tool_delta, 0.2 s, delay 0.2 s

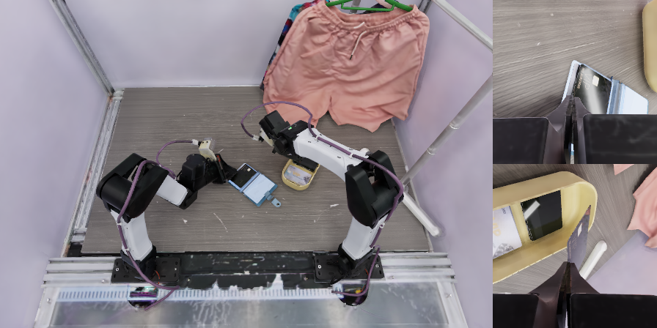R 176 833 529, 27 81 52, 40 -59 70, 1. L -61 923 506, 62 38 69, 74 -59 -33, 0. Camera 949, -1 87 50, 100 2 0

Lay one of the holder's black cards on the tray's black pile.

R494501514497496499499 L487493498503494500500
